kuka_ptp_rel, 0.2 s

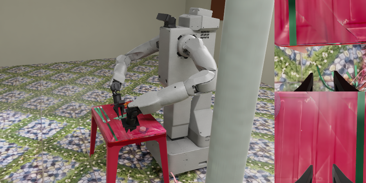R joints -61 -26 88 90 -31 -46 37, 519 117 90, -3 46 -89, 100 1 -3, 25. L joints 56 69 -81 -90 19 6 60, 535 343 92, -1 -45 -89, -100 6 -1, 26. Camera 979 1692 870, -33 -88 -34, -94 35 0

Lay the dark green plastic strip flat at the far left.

R: PTP_REL {A1 0.95, A2 -1.48, A3 -0.70, A4 3.56, A5 -0.19, A6 -1.30, A7 -1.83}
R: GRIP(26.3)
L: GRIP(25.8)
